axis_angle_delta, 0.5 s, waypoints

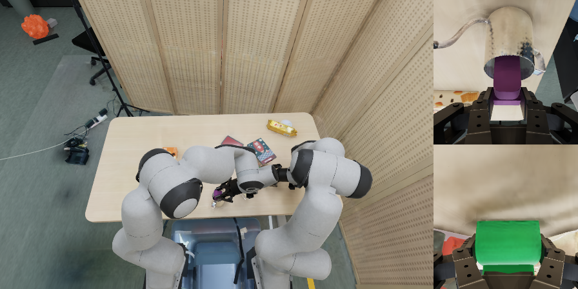R 438 -257 24, 25 73 -64, -95 32 1, 59. L 291 6 120, -3 70 -71, -100 -4 -1, 30. Camera -91 18 1186, 53 0 -85, 2 -100 1

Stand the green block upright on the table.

right position: 0.7 -0.1 -0.3; rotation: 0.30 -0.29 0.91 0.2; gripper: 1.9
left position: -0.2 -0.3 -2.2; rotation: -0.79 0.15 -0.59 0.5; gripper: 0.0
